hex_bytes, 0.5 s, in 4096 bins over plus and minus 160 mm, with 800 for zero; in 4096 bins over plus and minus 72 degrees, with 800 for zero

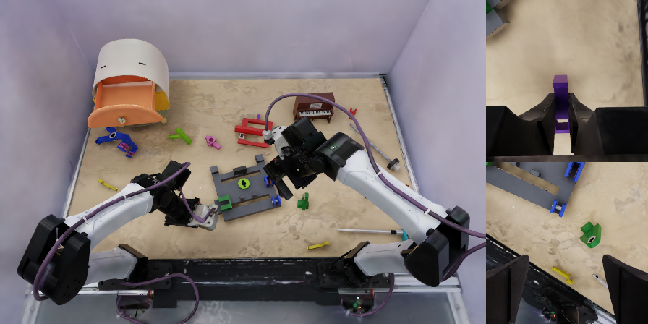R 136 786 376, -27 91 30, 75 1 66, 84. L -159 925 312, 43 90 -7, -24 3 -97, 14. Camera 966, 0 87 49, 100 0 0

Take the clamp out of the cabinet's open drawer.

8008008008008008001328007F78008028077FEFFF
